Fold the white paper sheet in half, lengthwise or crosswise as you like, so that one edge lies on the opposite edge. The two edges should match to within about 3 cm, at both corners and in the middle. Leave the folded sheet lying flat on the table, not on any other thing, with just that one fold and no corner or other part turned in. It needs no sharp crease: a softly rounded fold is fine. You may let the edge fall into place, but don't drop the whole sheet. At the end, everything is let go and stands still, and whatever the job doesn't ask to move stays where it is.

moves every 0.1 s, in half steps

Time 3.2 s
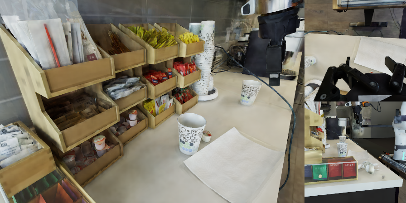C525 R584536358528596500443517419088e662449292

R504528507501504504460
R511558514500508508460
R514574520501510510460
R518588521501514513467
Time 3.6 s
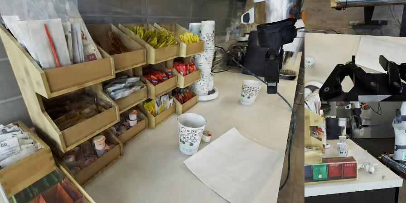C525 R585543360526597500442516420060e662449292

R517592523503516517477
R514586520503518517487
R514586520501518518500
R513588519501520518500
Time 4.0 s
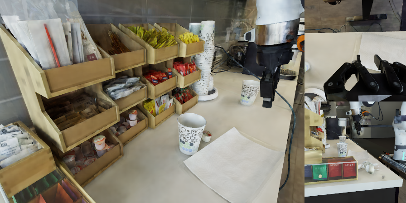C525 R587555363520598500437513424042e663449293

R511582517501518518500
R511588517501520518500
R510588516503520520500
R508584517503520520500
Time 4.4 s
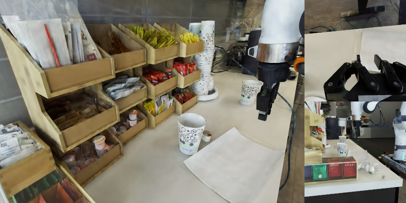C525 R589569366510599500429507430042e662449295

R506560511501516516500
R504550510500514511500
R501542510501512510500
R498540510501510510500
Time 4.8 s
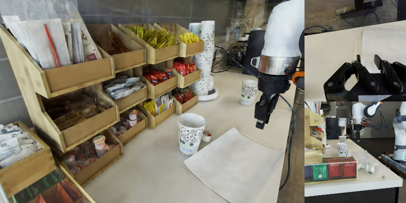C525 R590576366506600500426504433042e661449296

R501538510500510508500
R501532510501508507500
R501528510500508506500
R500524508500508506500
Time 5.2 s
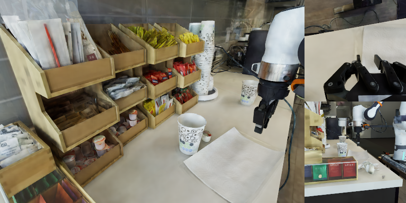C525 R590581367503600500424502435042e659450298

R500524508500508506500
R500524508500508506500
R500520508500506506500
R500514508501506504500
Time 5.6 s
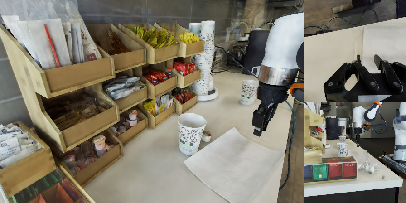C525 R590584367502600499423501436042e658450300

R500508508501504504500
R500506508
R500504508
R500504508
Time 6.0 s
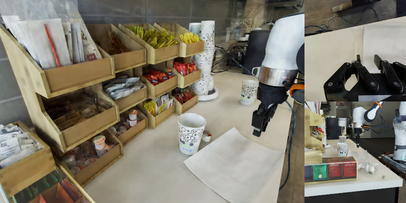C525 R590584367501600500423501437042e658450300

R500504506
R500502503
hold
hold
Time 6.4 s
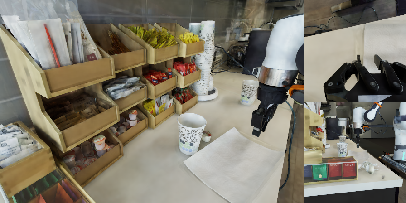C525 R590585368500600500422500438042e657450300

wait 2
R499522499
R500546497
R501558496
R501560496499502499500
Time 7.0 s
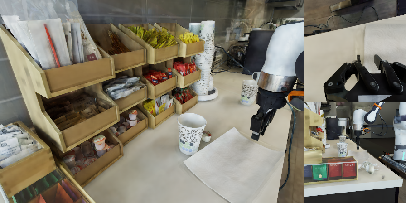C525 R591590368500600500422500438042e655450303

R499548499
R499536501
R497520503500500500460
R497510503500500500460
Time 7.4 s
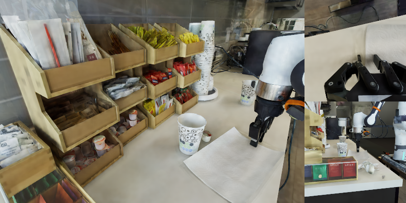C525 R591595367500600500422500438039e652451306

R499504501500500500462
R501506499499500499472
R503508497499500499481
R501508496499500499491
